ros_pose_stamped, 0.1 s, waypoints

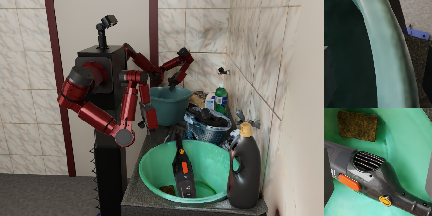R 327 -382 249, 14 3 -99, -36 93 -2, 54. L 350 357 256, -51 -55 -66, -43 83 -35, 52. Camera 490 -1494 791, -10 93 -34, 99 10 0
right_pose: {position: {x: 0.3273, y: -0.3815, z: 0.2491}, orientation: {x: -0.183, y: 0.981, z: 0.001, w: 0.070}}
right_gripper: {position: 0.0544}
left_pose: {position: {x: 0.3496, y: 0.3568, z: 0.2559}, orientation: {x: 0.152, y: -0.899, z: 0.248, w: 0.326}}
left_gripper: {position: 0.0518}

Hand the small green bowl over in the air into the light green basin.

right_pose: {position: {x: 0.3278, y: -0.3818, z: 0.2483}, orientation: {x: -0.181, y: 0.981, z: -0.003, w: 0.068}}
right_gripper: {position: 0.0545}
left_pose: {position: {x: 0.3555, y: 0.3648, z: 0.2798}, orientation: {x: 0.152, y: -0.900, z: 0.248, w: 0.326}}
